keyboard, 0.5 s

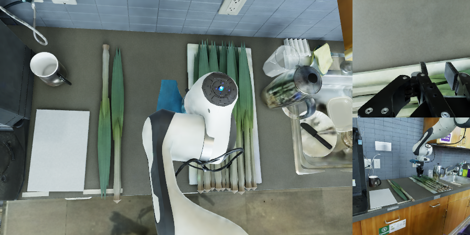R 136 758 136, -1 100 1, 15 -1 99, 31. Camera 998, 14 97 18, 99 -14 0

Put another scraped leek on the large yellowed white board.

> a45 f13 s3 q21
